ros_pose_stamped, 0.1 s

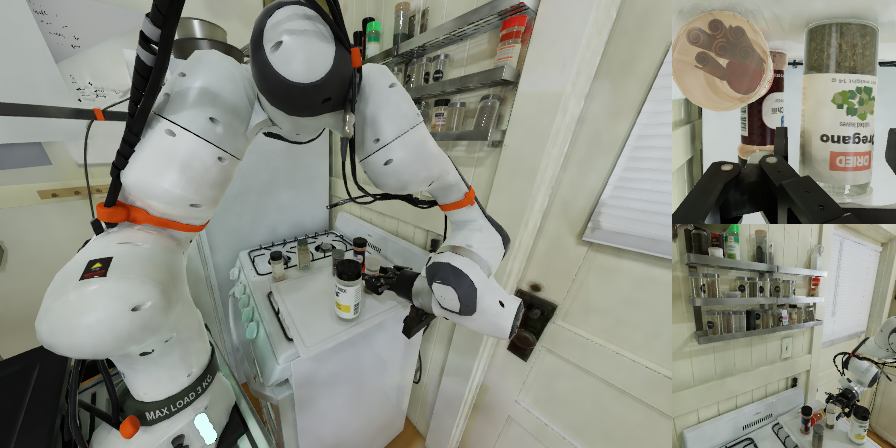R 477 -62 136, 15 95 -26, -99 16 0, 61. Camera 17 -368 500, 66 66 -36, 71 -70 1
pose: {position: {x: 0.4769, y: -0.0616, z: 0.1357}, orientation: {x: -0.514, y: 0.604, z: 0.397, w: 0.462}}
gripper: {position: 0.0607}

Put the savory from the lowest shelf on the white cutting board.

pose: {position: {x: 0.4749, y: -0.0786, z: 0.1575}, orientation: {x: -0.514, y: 0.604, z: 0.397, w: 0.462}}
